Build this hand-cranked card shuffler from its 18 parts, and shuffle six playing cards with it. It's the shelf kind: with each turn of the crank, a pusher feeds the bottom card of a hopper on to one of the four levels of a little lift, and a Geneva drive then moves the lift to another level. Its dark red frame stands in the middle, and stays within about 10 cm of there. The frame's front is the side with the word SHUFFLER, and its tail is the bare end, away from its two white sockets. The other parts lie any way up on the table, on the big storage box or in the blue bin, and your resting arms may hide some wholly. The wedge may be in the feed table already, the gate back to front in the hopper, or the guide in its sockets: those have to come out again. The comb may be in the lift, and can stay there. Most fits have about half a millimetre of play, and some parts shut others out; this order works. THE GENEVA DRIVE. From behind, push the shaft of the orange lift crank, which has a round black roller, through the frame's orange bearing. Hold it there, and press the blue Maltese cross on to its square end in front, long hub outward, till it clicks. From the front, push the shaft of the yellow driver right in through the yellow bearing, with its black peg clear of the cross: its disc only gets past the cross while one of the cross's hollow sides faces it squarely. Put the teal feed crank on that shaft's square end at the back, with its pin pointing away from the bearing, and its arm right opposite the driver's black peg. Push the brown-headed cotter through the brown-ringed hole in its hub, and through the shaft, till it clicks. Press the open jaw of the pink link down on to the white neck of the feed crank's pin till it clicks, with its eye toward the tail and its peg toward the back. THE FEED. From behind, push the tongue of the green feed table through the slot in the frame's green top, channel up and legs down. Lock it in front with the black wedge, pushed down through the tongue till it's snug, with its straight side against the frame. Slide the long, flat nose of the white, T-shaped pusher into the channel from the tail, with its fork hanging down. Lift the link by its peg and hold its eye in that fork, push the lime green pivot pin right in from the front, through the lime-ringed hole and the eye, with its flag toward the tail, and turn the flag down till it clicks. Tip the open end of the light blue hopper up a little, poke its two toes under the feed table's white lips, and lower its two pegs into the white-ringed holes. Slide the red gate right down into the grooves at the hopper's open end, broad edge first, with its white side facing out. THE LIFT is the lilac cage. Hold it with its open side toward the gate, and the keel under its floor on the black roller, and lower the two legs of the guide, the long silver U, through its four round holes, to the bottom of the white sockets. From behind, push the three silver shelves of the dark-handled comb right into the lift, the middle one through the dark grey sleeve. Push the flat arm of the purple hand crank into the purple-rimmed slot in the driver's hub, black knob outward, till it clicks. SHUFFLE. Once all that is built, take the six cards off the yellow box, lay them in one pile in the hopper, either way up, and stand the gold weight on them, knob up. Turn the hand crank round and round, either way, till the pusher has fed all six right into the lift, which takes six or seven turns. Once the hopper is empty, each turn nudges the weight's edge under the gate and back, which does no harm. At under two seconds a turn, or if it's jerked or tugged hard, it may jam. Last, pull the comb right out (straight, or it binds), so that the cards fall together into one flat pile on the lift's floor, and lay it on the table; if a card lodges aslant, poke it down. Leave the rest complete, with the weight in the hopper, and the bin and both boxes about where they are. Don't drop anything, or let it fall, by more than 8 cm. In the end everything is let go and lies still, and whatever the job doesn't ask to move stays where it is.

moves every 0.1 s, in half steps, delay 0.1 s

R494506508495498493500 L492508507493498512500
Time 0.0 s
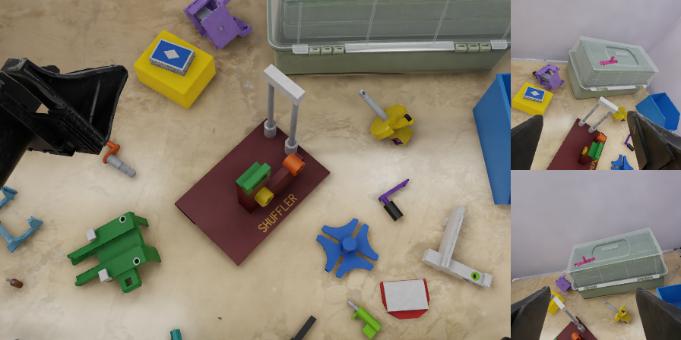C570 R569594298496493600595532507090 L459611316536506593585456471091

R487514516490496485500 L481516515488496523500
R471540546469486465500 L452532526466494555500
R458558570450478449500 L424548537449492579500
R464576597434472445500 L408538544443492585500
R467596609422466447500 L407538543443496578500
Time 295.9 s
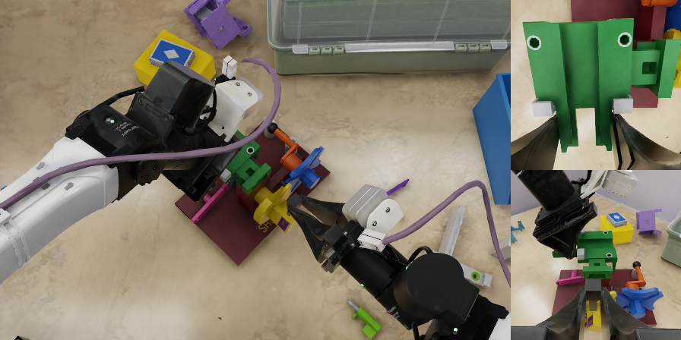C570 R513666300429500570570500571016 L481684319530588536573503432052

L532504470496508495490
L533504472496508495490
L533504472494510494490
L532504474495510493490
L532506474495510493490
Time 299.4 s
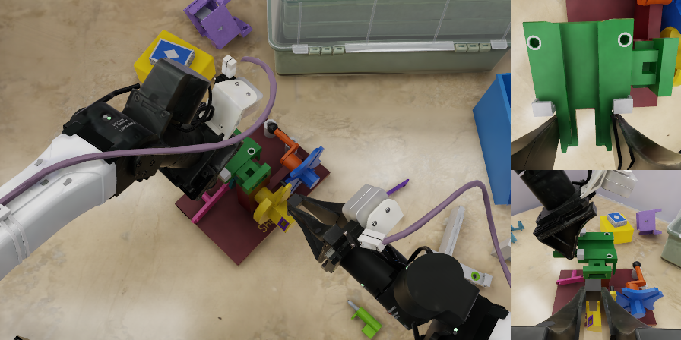C570 R513666300429500570570500571016 L481685319534588534571500429052

L500500500500500500490
L501500498
L506500494498502499490
L507500490
L512500486
L516500483
L515500485
L517500482
L518500478
L522500476
L522500476
L518500478
L515500481
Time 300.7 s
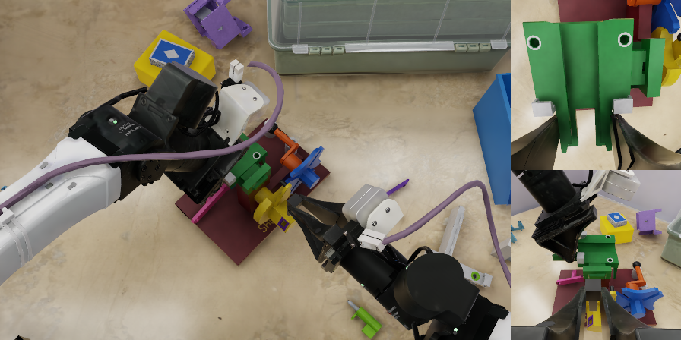C570 R513666300429500570570500571016 L483685318534588533569500428052

L514500482
L514500482500496500490
L514500482
L513500484
L513500484
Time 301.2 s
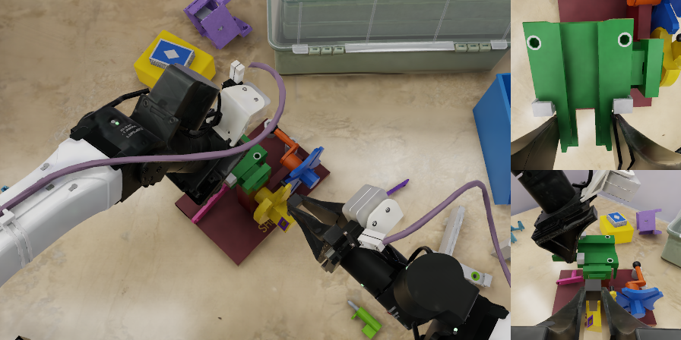C570 R513666300429500570570500571016 L483685317533588534570501429052

L513500484
L513500484
L512502486
L511502488
L511502488
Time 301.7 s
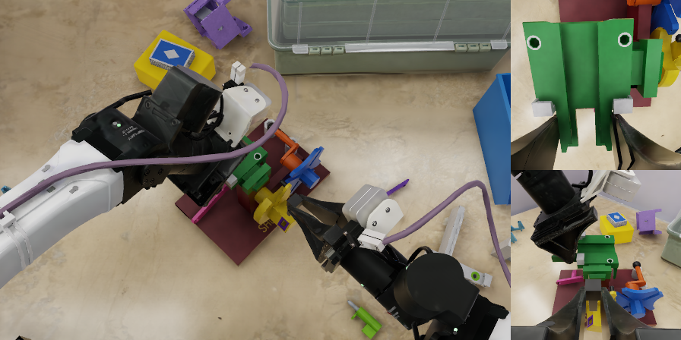C570 R513666300429500570570500571016 L483685317533588534571501429052

L511502488
L511502488
L507502490
hold
hold
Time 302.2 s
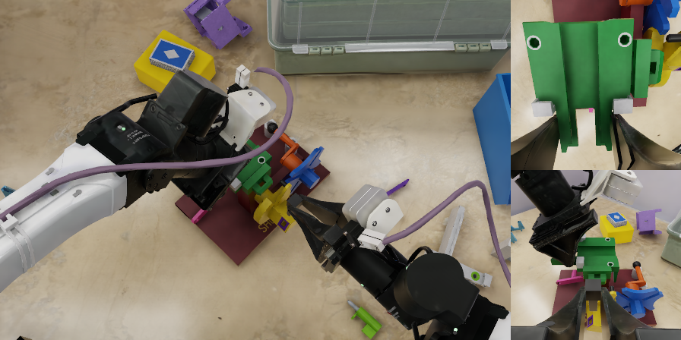C570 R513666300429500570570500571016 L485685316533588534570501429052

hold
hold
hold
R497500505499500502490 L500498500499504502490
R495500509495500504490 L500496500
R490498519491498509490 L505492496498506499490
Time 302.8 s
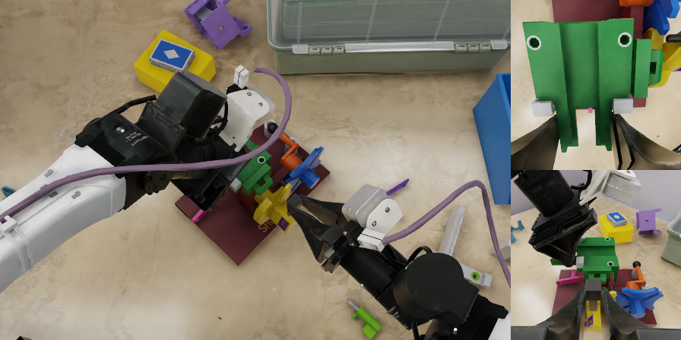C570 R513667300429500570570500571016 L485685316533588534571501429052

R485490528488498514490 L507488490497506496490
R480480537486496522490 L508488489497506496490
R473474538486494526490 L508488489497504496490
R476472524490494522490 L508488489497504496490
R476472519490492522490 L507490490
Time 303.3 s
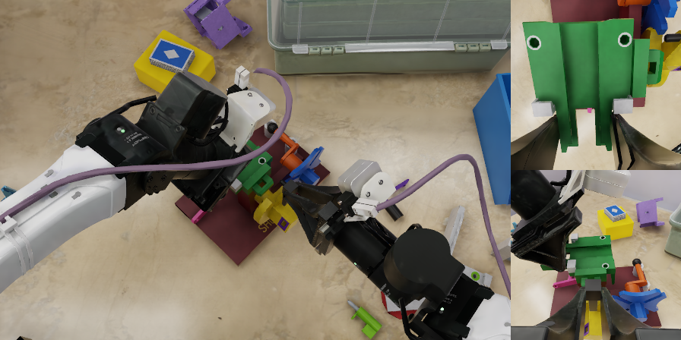C570 R512669306430504571571509569016 L485685315534588534571500429052

R478470516493492521490 L506490492
R482474522491494520490 L505490491
R484480517493496517490 L504490493
R483480511497496514490 L503492495498502499490
R483480511498496512490 L502494496
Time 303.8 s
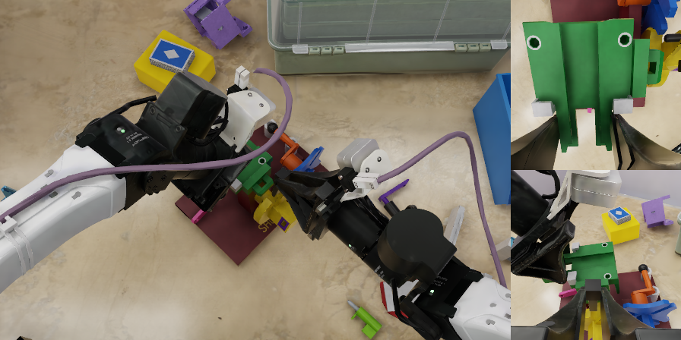C570 R509669310429503570569518570016 L485685315534588534571500429052

R484480512499496511490 L502494496
R486480513502498510490 L501496498500502500490
R487480511502498510490 L501496498
R488482510502498508490
R488482510502498508490 L501496498
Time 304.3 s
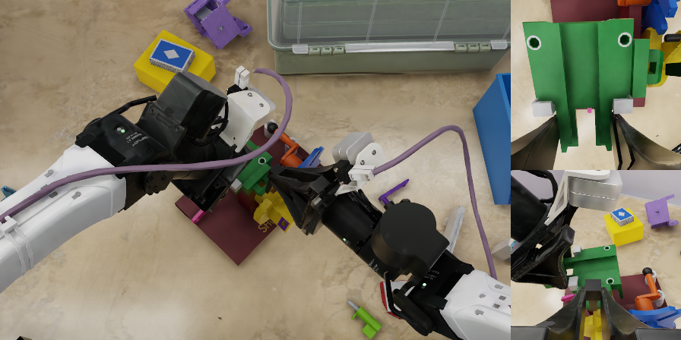C570 R507669311428503570569521570016 L485685315534588534571500429052

R492478507502498508490
R492478507502498508490
R493478505502498508490 L501496498
R493478505502498508490
R493478505502498508490 L501496498
R493478505503498506490 L501496498
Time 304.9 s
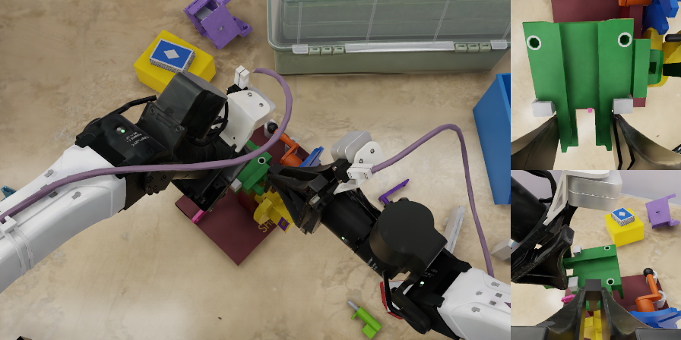C570 R507670312428503570568522570016 L485685315533588534571501429052

R493478505503498506490 L501496498
R494478503503498506490 L502498496
R494478503503500506490 L502498496
R494478503503500506490 L502498496
R494478503503500506490 L502498496
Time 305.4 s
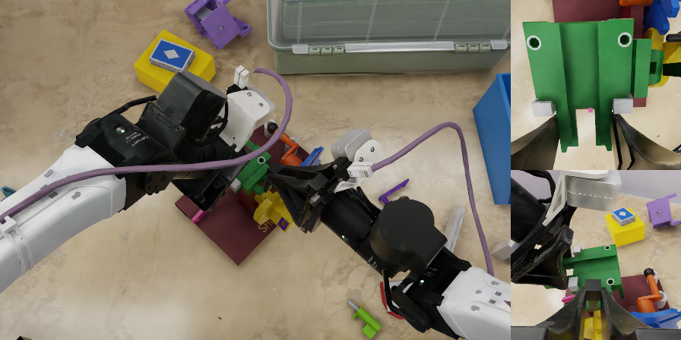C570 R507670312428503569568522570016 L485685315533588534571501429052

R497490501501500503490 L502498496
R501500498500500500490 L502498496
R504500497 L502498496
R505498496 L502498496
R505492496499500497490 L502498496
R505484496 L502498496
R504476497500500500490
R502472496
R501488498502502501490
R497500501501502503490
R499512502
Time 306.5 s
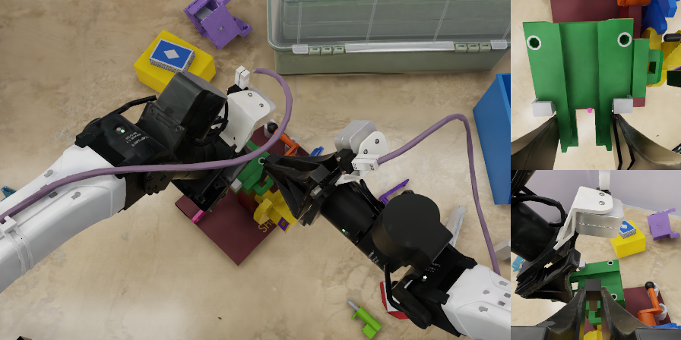C570 R506663313428498569567522571016 L485685315534588534570500429052

R500518504
R502520501
R503520499
R504522497
R505526496
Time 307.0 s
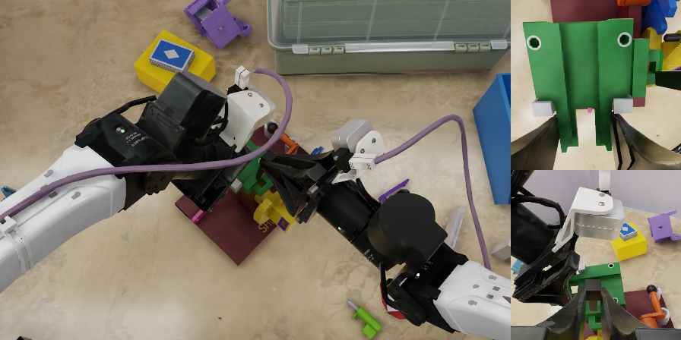C570 R505664314428496569567523571016 L485685315534588534570500429052

R505528496496502495490
R507528495496502495490
R510528494494502494490
R510526494496502495490
R508528493494502494490
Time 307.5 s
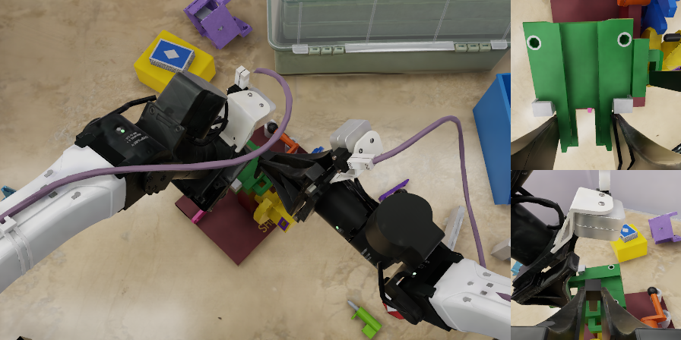C570 R504664314428495569567523571016 L485685315534588534570500429052

R508528493494502494490
R508528493494502494490
R510528494494502494490
R510528494494502494490
R509522496496502495490
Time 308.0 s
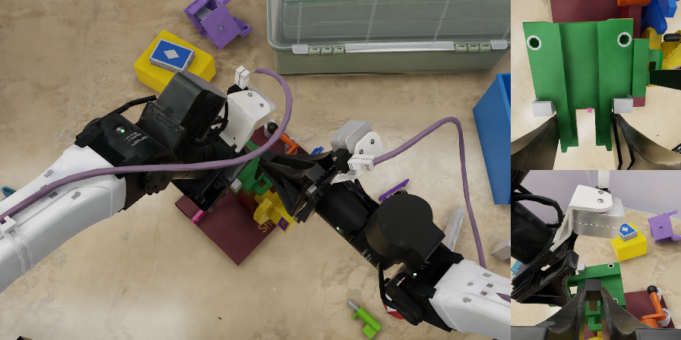C570 R505665314428496569567523571016 L485685315534588534570500429052

R505512498
R503506499
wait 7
R498502499
R498504499
R498504499
